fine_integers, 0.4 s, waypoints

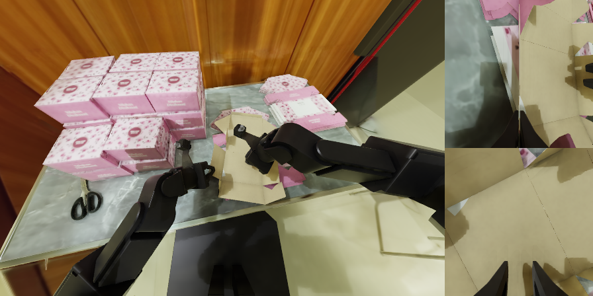R 409 -66 59, 20 29 -94, 83 -56 1, 20. L 378 60 47, 49 -59 -65, -13 -78 61, 1. Base. Camera 220 25 457, 50 0 -86, 0 -100 0
40869,-6562,5871,-26014,-13746,-4730,2019,37834,5960,4670,23731,605,6811,109,0,0,0

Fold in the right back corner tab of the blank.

41821,-8649,10139,-25172,-13247,-6376,2140,37862,6173,4737,23738,694,6815,0,0,0,2
